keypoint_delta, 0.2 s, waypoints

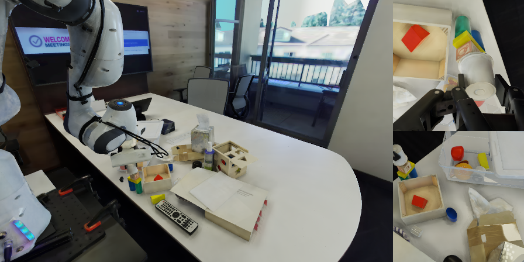R -291 492 694, -15 92 35, -93 -1 -36, 41. Camera 647, 0 43 90, 100 1 0

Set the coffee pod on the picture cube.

R502505505463499487538500516
